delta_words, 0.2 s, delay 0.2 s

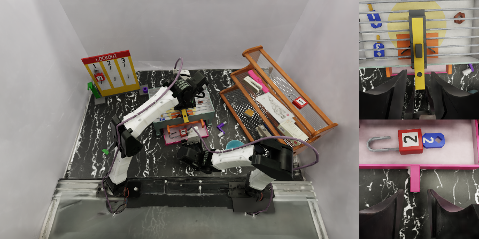R 35 914 394, -17 52 84, 98 -1 21, 37. L 3 729 516, -9 79 60, 98 -3 18, 36. Camera 962, -2 86 52, 100 2 0

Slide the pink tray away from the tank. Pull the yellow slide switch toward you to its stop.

R right 2 away 1 tipaway 1 close 1 L right 2 down 3 tipaway 1 ccw 2 tipleft 3
